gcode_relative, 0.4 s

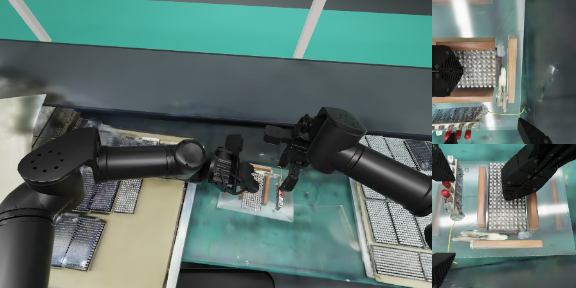R 429 -228 40, -24 15 -96, 95 -18 -26, 98. L 397 -129 26, 0 -42 -91, -18 -89 41, 0. Camera 163 -4 740, 50 1 -87, 1 -100 0

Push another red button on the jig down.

T1 G91 G1 X0.2 Y-0.4 Z-3.8 A0.0 B0.0 C0.0 S97.0
